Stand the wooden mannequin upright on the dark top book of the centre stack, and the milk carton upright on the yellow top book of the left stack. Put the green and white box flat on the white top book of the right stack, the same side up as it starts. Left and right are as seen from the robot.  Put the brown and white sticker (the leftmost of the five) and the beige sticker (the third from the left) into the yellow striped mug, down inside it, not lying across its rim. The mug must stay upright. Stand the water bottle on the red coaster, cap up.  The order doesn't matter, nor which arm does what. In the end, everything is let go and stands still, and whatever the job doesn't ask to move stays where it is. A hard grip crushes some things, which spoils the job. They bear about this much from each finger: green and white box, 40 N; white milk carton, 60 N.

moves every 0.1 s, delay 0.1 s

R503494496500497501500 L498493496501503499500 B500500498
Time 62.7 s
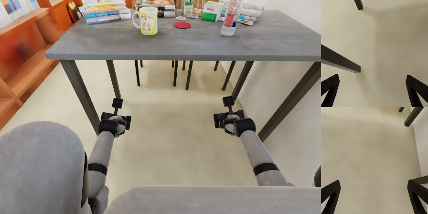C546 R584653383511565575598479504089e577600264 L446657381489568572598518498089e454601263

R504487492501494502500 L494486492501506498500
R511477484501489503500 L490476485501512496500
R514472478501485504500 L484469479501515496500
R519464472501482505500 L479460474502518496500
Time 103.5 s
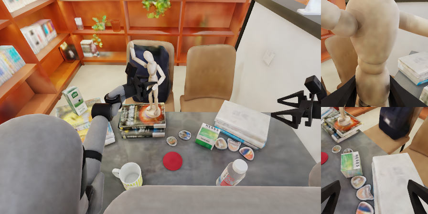C546 R605602351433550555564500577089e612584237 L495603390584501555555499416038e455600272

L474497505
L483497504
L489496502
L494495501
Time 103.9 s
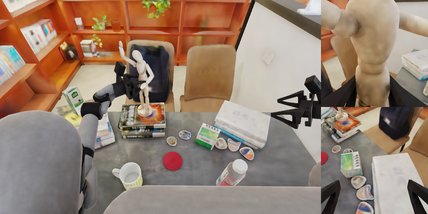C546 R605602351433550555564500577089e612584237 L485604392584501555555499416038e452598274

L497496501
L498496501
L499496500
L499496500
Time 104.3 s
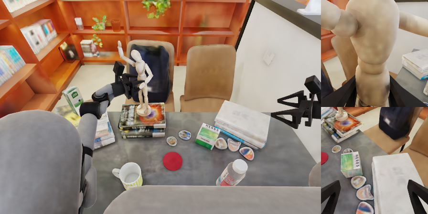C546 R605602351433550555564500577089e612584237 L485603392584501555555499416038e452598275

L498497500
L499497500
L499498500
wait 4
L500503500
L500508500
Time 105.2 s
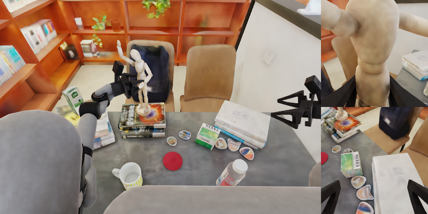C546 R605602351433550555564500577089e612584237 L484603392584500555555500416038e452598275

L501511500
L502512500
L503510500
L503508500
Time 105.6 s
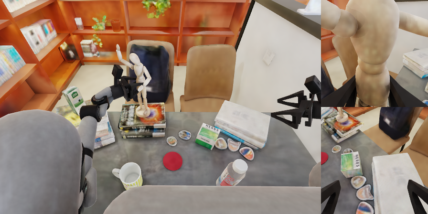C546 R605602351433550555564500577089e612584237 L483607392583500555555500417038e452598275

L503504500
L503501500
L503501500500501500528
L503501500500501500528
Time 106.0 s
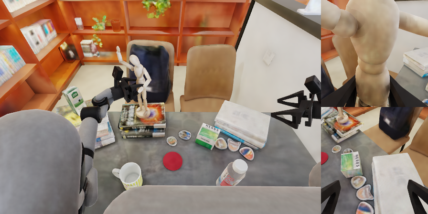C546 R605602351433550555564500577089e612584237 L483608392583500555555500417043e453598275

L503502499499500500518
L502503499
L501503499
hold
